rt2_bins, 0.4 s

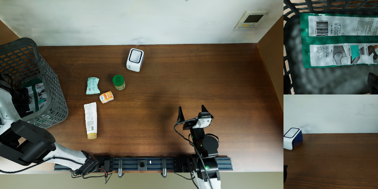R 244 -227 186, 99 9 -7, 9 -99 -6, 100. L 263 559 171, 3 27 -96, 92 37 13, 92. Camera 49 -7 860, 37 1 -93, 0 -100 -2

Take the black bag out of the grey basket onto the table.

0 128 128 128 128 128 128 1 123 132 108 127 128 130 20
